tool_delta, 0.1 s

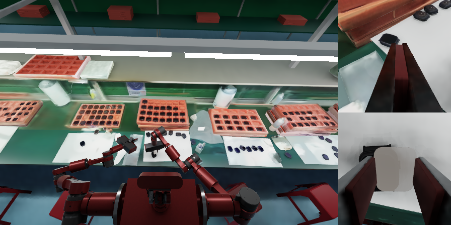R -95 1226 522, -1 100 0, 96 1 27, 32. L -256 1123 581, 55 54 64, 76 0 -65, 0. Camera 1269, 2 78 62, 100 -2 0

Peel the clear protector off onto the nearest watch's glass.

R489479500499500491495 L500500500500500500500
